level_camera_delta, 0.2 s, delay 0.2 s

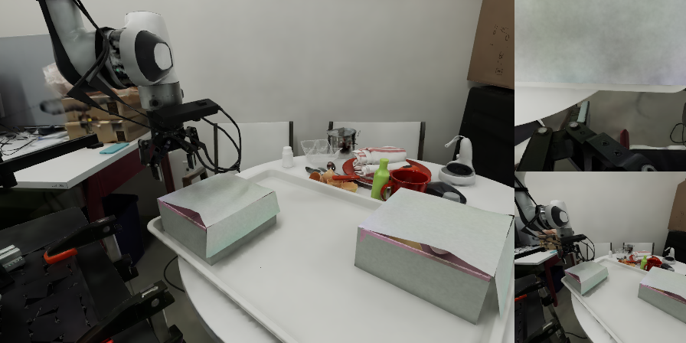R -213 263 632, 2 100 0, -69 1 -72, 82. Camera 390, -2 39 92, 100 6 0

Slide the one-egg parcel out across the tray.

R486502509500502502501
